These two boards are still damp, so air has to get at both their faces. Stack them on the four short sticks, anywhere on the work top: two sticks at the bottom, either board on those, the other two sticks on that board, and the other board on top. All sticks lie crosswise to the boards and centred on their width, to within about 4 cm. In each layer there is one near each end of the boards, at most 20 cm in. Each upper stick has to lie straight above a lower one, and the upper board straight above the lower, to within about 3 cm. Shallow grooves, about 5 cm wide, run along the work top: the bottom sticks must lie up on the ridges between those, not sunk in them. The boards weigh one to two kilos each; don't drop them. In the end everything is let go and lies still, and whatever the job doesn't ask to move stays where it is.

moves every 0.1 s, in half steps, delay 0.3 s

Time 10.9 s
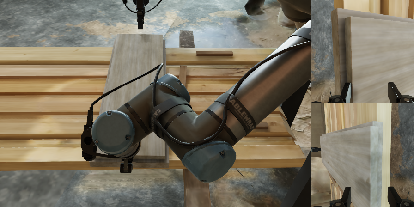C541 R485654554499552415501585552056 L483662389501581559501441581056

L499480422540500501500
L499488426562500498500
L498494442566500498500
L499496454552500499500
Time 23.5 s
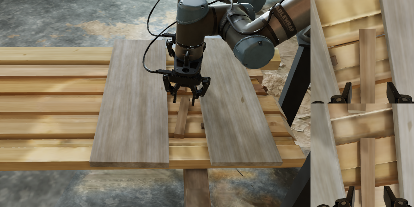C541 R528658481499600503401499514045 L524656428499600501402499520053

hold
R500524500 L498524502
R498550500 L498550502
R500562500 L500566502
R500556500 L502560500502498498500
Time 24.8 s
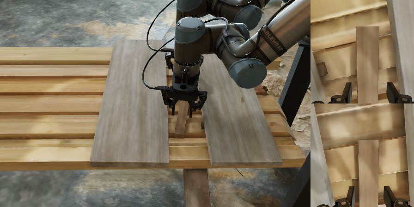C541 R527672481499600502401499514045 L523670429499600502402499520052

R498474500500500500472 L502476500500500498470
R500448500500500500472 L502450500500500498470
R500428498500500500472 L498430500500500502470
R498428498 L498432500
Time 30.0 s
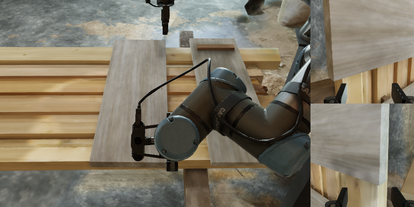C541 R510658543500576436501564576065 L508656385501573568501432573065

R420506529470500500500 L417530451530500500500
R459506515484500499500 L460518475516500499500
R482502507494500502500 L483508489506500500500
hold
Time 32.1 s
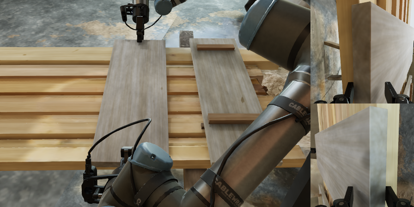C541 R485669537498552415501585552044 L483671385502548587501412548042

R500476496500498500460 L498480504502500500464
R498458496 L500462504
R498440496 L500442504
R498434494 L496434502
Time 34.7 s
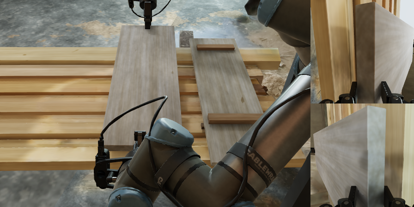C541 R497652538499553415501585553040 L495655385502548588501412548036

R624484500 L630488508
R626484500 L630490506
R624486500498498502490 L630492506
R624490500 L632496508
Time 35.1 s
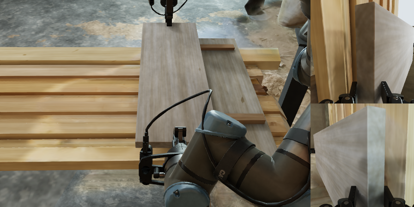C541 R519649538499553415501585553040 L518652386501548588500412548036

R624492500 L632496508
R622496500500498502490 L628502508
R618498500 L626504506502498500490
R590510500 L596516506
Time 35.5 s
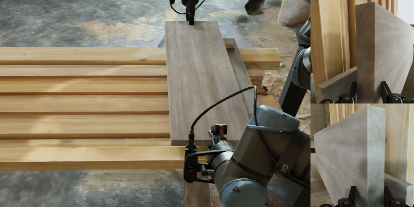C541 R542648539500553415501585553040 L542651386501548588500412548036

R566520498 L570522507
R528528498 L530530506
R512528497 L514530505
R498524498 L502528504
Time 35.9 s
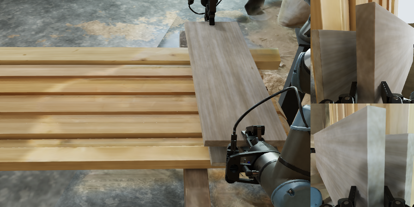C541 R562649539500553415500585553040 L562653387500548588500412548036

R500522498 L502522504
R500512498 L502512504
R500504498 L500504504
L500500506
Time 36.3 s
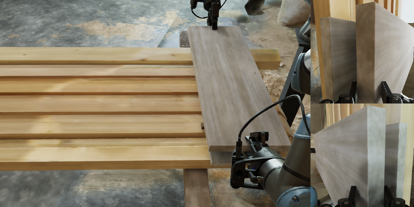C541 R564654539500553415500585553040 L565658387500548588500412548036

L500500506
L500500506
L500500506
L500500506
L500500506
L500500506
L500500506
L500500504
L500500504
L500500506
R500498502498500500514 L500500500502500500514
R499498508498500500510 L500498494502500500510
R499496516498500500510 L501498486502500500510
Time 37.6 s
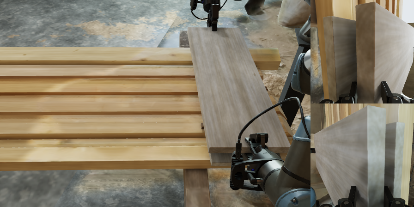C541 R564655539500553415500585553040 L565659387500548588500412548036

R497496522500500500506 L499498478
R496494526 L500498474
R498492530 L500496472
R499482540500500500538 L499482460500502500540
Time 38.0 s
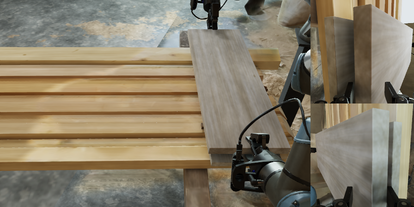C541 R565655541500552415500585552050 L565659386499547588500412547047

R499468550500500500538 L499470452500502500540
R498446568500500500537 L498450432500500500540
R499434580500500500525 L501438422500500500527
R497438576500500502514 L501440424500500500515
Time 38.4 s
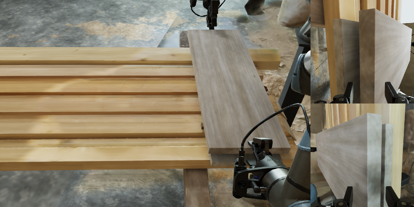C541 R565653547500552415500585552056 L565657380500547588500412547054

R498448562 L500450438
R498472534 L500474468
R499486516 L499490486
hold
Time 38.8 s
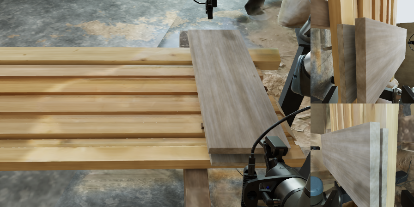C541 R564643560500552415500585552087 L565646367500548588500412548088

hold
hold
hold
hold
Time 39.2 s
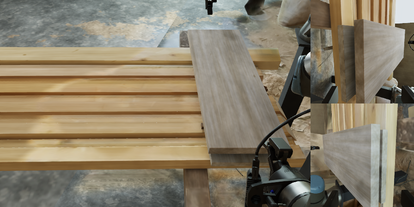C541 R564640563500552415500585552087 L565644364500548588500412548088

hold
hold
hold
hold
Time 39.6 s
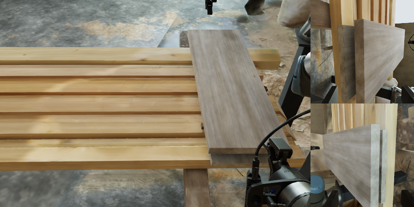C541 R564640563500552415499585552087 L565644364500547588500412547088

hold
hold
hold
hold
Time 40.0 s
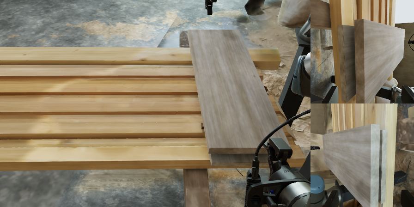C541 R564640563500552415499585552087 L565644364500547588500412547088

done
